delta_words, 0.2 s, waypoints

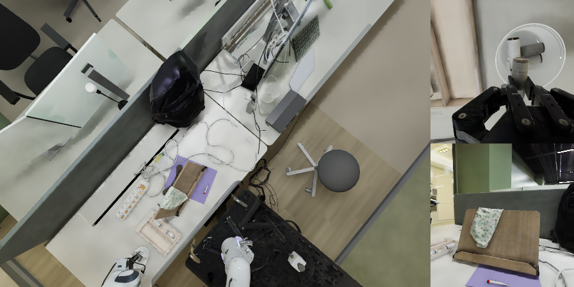R -528 1193 -663, -3 100 0, -70 -2 -72, 22. Camera 1295, 0 100 7, 100 0 0

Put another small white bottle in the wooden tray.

R right 32 up 1 away 42 tipnear 1 ccw 2 tipright 1 close 22
